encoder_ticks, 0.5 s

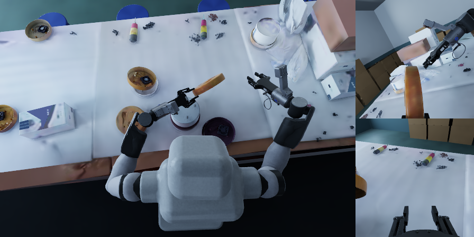R joints 7 26 28 -109 3 52 62, 502 -312 243, 80 47 -38, 48 -87 -10, 41. L joints -2 28 17 -122 -5 12 -39, 413 -12 259, 50 -86 -10, -80 -42 -43, 33. Camera -10 60 1136, 32 1 -95, -3 -100 -2
2132,2342,2368,813,2078,2642,2753,41,2024,2366,2247,662,1994,2180,1604,33

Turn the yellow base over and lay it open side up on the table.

2187,2423,2300,889,2139,2652,2751,28,1996,2180,2238,727,1819,2442,1646,0
